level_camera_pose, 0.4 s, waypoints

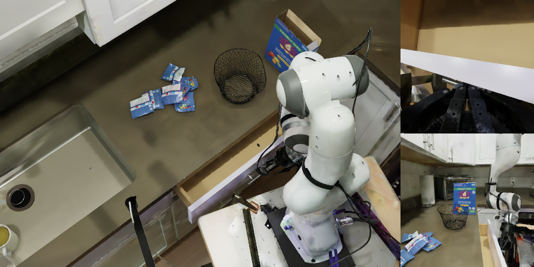R 215 1680 644, -60 79 -8, 57 50 66, 1. Camera 1575, 0 90 43, 100 0 0
R554920411440579492557550566001

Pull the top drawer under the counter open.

R559921406443581489557549566000
